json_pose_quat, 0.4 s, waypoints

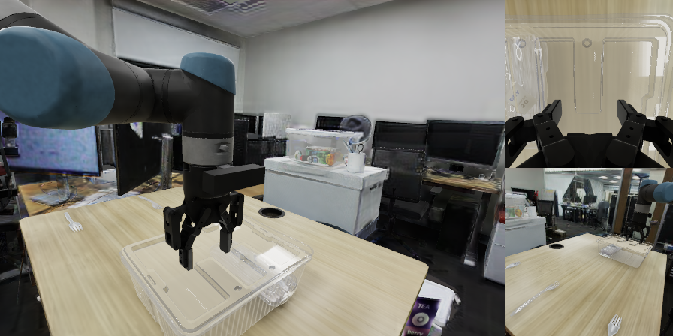R 402 -325 109, 0 0 -100, -99 15 0, 66. Camera 141 -596 340, 79 57 -22, 59 -80 5
{"arm": {"position": [0.402, -0.325, 0.109], "rotation": [0.001, -0.650, 0.760, -0.002], "gripper": 0.066}}

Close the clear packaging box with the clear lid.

{"arm": {"position": [0.402, -0.325, 0.143], "rotation": [0.001, -0.650, 0.760, 0.001], "gripper": 0.085}}
